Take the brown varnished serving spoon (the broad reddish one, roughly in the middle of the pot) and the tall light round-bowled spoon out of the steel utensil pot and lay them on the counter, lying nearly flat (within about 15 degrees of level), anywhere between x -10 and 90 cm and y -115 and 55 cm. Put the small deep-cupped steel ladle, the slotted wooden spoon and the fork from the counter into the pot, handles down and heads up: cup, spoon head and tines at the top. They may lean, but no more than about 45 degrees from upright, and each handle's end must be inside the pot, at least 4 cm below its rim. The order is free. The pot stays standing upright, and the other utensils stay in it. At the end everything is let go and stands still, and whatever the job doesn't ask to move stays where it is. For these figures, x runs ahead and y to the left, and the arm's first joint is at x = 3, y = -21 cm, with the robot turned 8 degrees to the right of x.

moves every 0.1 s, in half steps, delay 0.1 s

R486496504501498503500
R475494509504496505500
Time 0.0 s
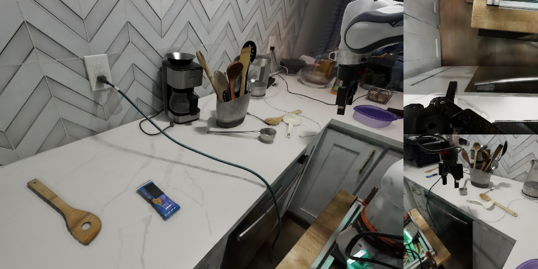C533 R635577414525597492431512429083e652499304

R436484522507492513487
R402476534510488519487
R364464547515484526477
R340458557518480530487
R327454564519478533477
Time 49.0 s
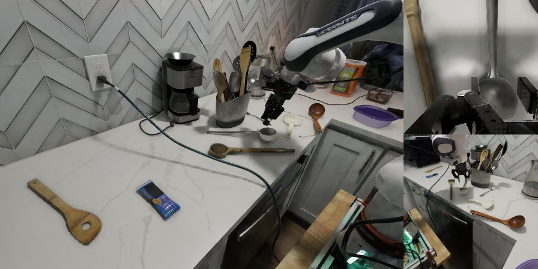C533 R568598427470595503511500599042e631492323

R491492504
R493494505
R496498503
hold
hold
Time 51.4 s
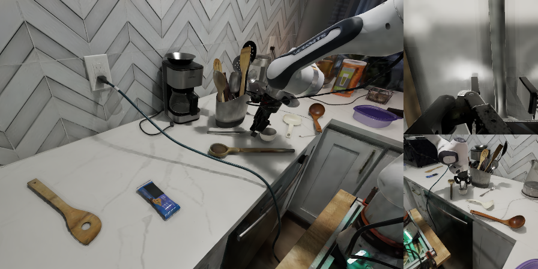C533 R560613428469595502513503599040e625492336

R506504501504498500462
R505504498504498500471
R504502497503500499481
R502502496501500498487
R503502495500500500487
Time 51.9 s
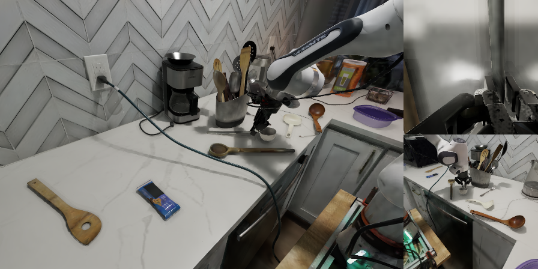C533 R560614429469595503512500599013e625492336

R505502496500500500487
R505502496
R505502496
R503502495
R503502495
R503502495
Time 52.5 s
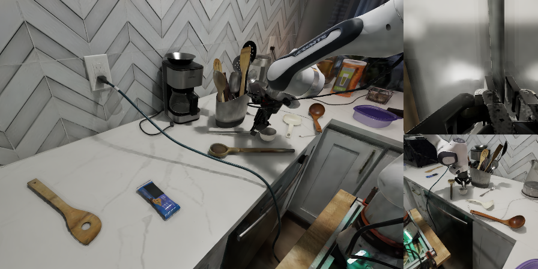C533 R560614429469595504512500599013e625492336

R502502496
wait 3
R501496498
R501492498
R501472498
R501452498
R498416504499494497490
R497382510501488494490
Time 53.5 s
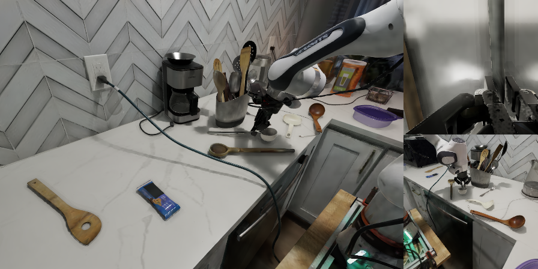C533 R560613427469595503511501599013e626492334

R492350528503468486490
R490334540507452479490
R484330560510428469490
R480334576514408462490
R474336591519398456490
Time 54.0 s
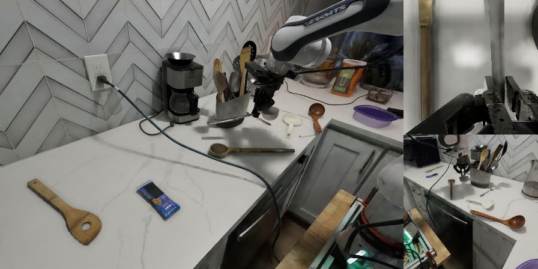C533 R558589428478598498482498598013e628492330

R463342603525394454490
R456342612532392453490
R455340619538392455490
R454344620544394460490
R456348617548396465490
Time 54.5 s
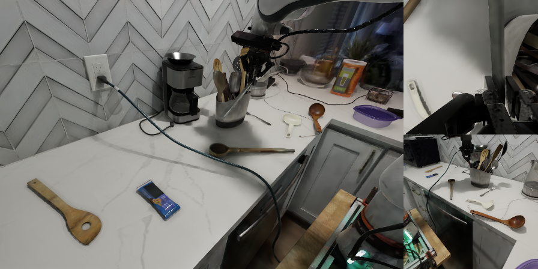C533 R551561442501599512422493562013e623492337

R457364611554398475490
R455376610560398485490
R454390603567398493490
R462398593569398498490
R475412577565406501490
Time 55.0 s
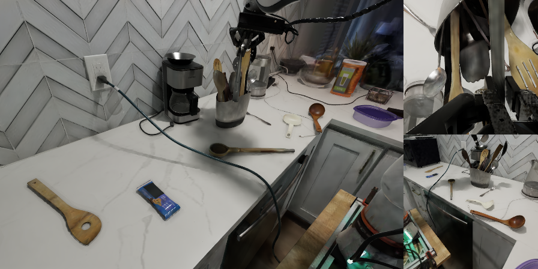C533 R539539459490589544401491495013e622493338

R481422560558414502490
R489438542545436501490
R492450528533454502490
R497464514521474500490
R499472506513486500490
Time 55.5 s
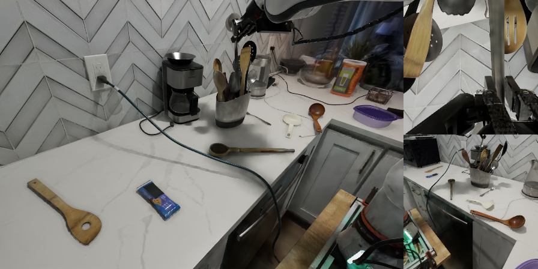C533 R534530469464573558414498449013e626492336

R503476504509494500490
R503478504506496501490
R506478506
R506478506
R506482506
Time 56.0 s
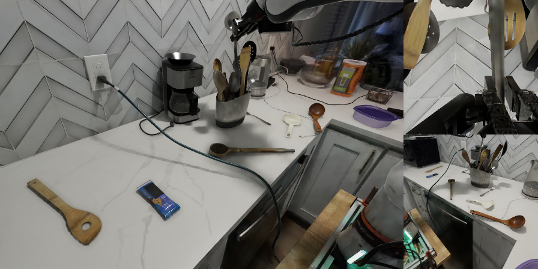C533 R534529469461571558417500445013e627492335

R503486504
R499492502
R497498501
hold
hold
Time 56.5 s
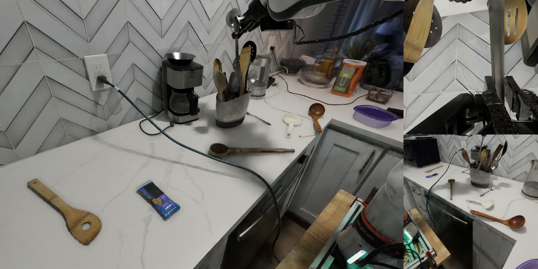C533 R534527470461570559417500445013e627492335

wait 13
R498498504
R499498502
R499508502
R500518500500504500490
R504548497
R506574494
R508598489
R512612486
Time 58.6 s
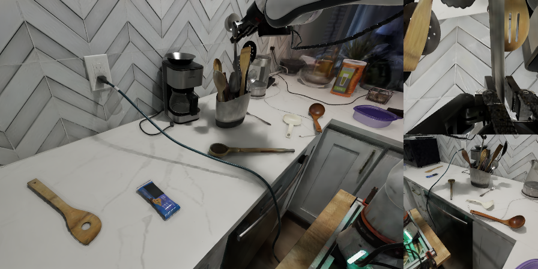C533 R534532471461570559417500445013e627492336

R514616482
R517616482
R518606480
R517598482
R515578481
